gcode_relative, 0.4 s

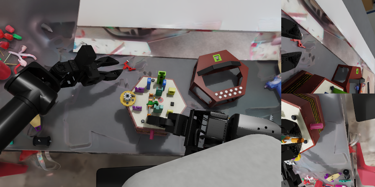R 306 18 150, 28 58 -76, 13 76 63, 11. L 530 122 92, 37 -72 -59, -91 -42 -5, 29. Camera 151 56 914, 31 -2 -95, -5 -100 0

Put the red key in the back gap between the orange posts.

T1 G91 G1 X0.0 Y0.0 Z0.0 A0.0 B0.0 C0.0 S0.0
T2 G91 G1 X6.7 Y5.9 Z-18.7 A-2.8 B2.6 C7.6 S28.7
